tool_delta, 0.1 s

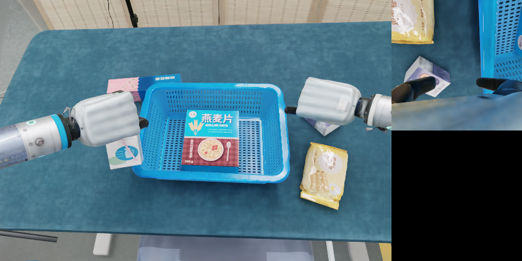R 209 579 403, -5 96 28, -96 -12 24, 50, tips -8 92 122, -21 133 141, -24 80 87, -36 83 68, -53 81 63. L -193 498 346, -19 86 47, 97 10 22, 61, tips 4 85 128, 19 137 143, 23 75 89, 35 81 71, 51 82 61. Camera 712, -6 84 54, 100 7 0

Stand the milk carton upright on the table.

R515514497497494487496t500500500i500500500 L490466497503515492456t500500500
